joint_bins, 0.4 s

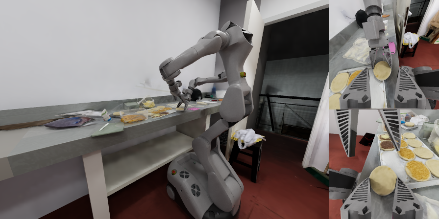R joints -32 -47 -59 -96 13 -23 60, 455 -15 29, -4 62 -79, 100 8 2, 93. L joints 56 61 31 -129 -17 37 -48, 424 36 119, 19 -66 -73, -98 -9 -17, 107. Camera -410 910 300, 76 -61 -22, -63 -78 0

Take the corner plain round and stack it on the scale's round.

128 128 128 128 128 128 128 195 128 128 128 128 128 128 128 230
